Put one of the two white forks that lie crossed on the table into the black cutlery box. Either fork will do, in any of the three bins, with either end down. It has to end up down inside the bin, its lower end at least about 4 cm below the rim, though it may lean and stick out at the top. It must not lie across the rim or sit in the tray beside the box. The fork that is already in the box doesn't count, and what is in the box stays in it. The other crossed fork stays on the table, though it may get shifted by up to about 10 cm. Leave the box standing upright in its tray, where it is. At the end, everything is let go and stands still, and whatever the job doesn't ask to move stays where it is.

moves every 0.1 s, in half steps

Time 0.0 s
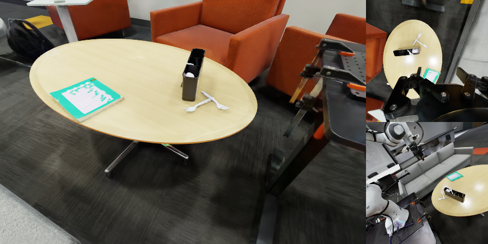C544 R521475355490599510467506406088e646387340

R502516504501490498462
R504534508501480498462
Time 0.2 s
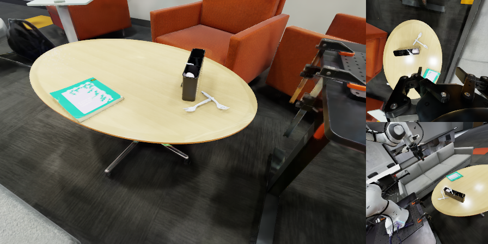C544 R521475355490599510468507405080e646387340

R507560514502464497464
R510580521502454497474
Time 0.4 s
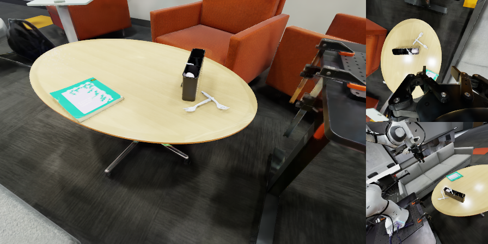C544 R522480356490599510476508403061e645387340

R512590525502448497483
R514594526502444497493
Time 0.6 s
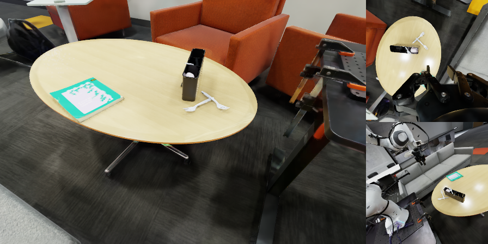C544 R523487357490599509489508401049e644387341

R515592527502442497500
R515590527502442497500
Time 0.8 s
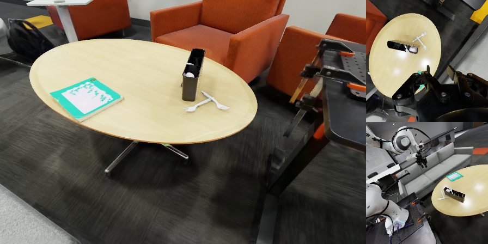C544 R524494359490599508503509400049e642387342

R515588527502442497500
R514588526502440497500
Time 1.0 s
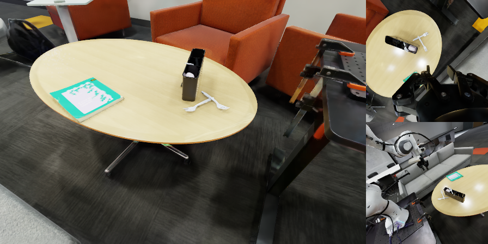C544 R525501361491599508517509402049e640388344

R514590526504440498500
R512590528504440498500
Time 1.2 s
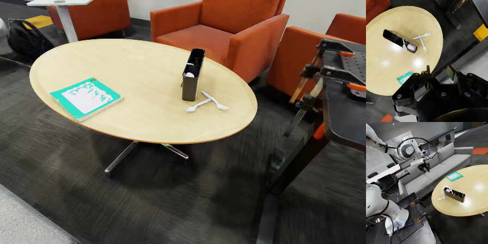C544 R526507363491599507531509406049e637388345

R512590528504442498500
R513590531504442498500
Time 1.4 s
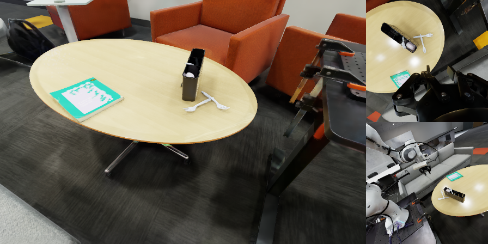C544 R528514365491599506544510411049e634388347

R513590531505442496500
R512590532505440496500
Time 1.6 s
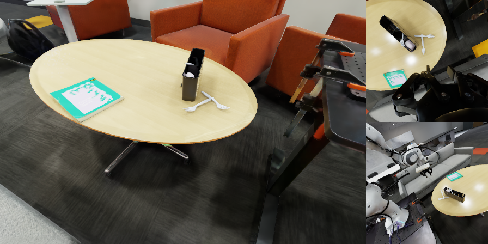C544 R529519366491599505554509416049e631389348

R510590531505440496500
R511592534504440498500
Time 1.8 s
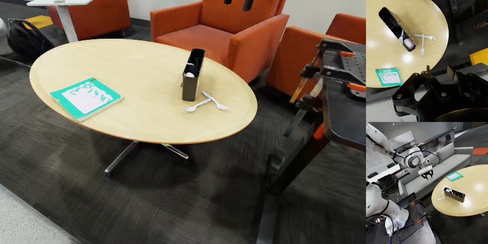C544 R530528368492600505568509427049e626390350

R510592536504440498500
R510592538505442496500
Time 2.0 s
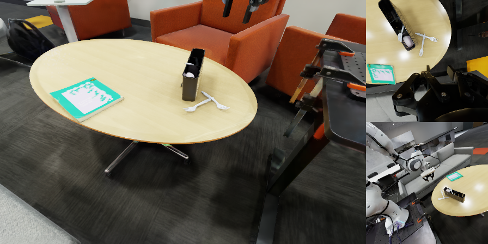C544 R532535370492600504578509438049e621392352

R510592538505442496500
R508594537505442496500
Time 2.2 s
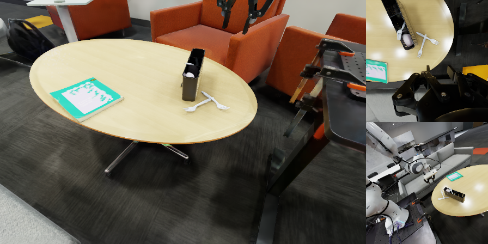C544 R533541372493600504586508450049e617394355

R507594536504440498500
R507596536504440498500
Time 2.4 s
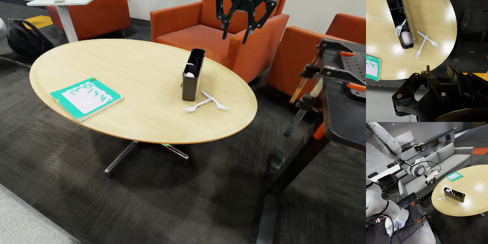C544 R535548374494600504592507463049e612396358

R505596535504440498500
R501596534504442498500
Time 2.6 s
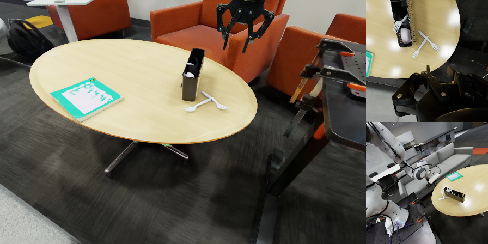C544 R536554375494600504596507473049e608399360

R496598534502442497500
R494598534502442497500
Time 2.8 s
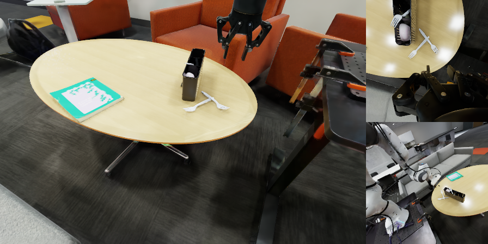C544 R538562377495600503599505491049e602403364

R492600533502442497500
R490602532504442498500
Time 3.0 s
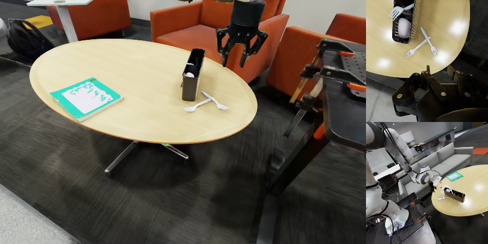C544 R539569378496600503600504505049e598408367

R490604529504442498500
R489604527504440498500
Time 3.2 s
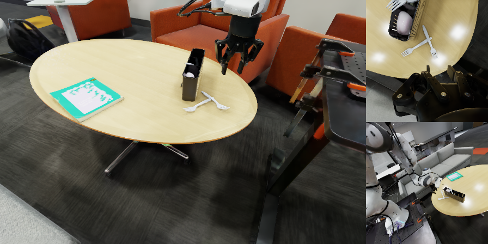C544 R540576380497600503598502519049e593413370

R488606525504440498500
R485606521504440498500
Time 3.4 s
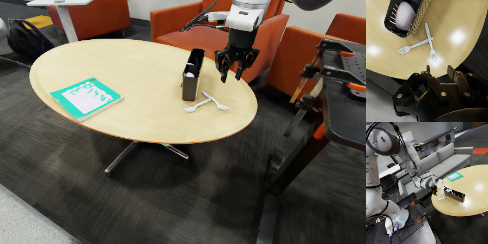C544 R540583381498600503595501532049e589418372

R483578518503456499500
R483572515503468502500
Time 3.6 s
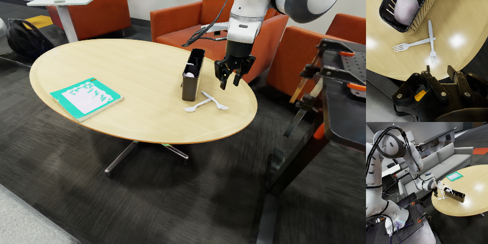C544 R541589382498600503591500542049e585424374

R481564514503476502500
R483562515503480502500
